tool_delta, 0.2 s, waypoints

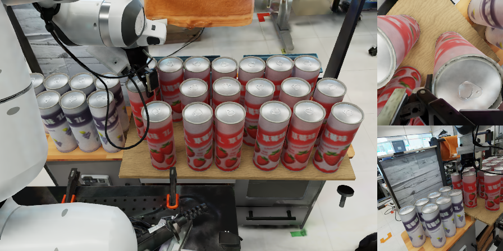R -163 650 725, -1 100 1, -70 -1 71, 79. Camera 908, -3 75 67, 100 4 0

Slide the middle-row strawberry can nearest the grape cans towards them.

R495506508502500502492
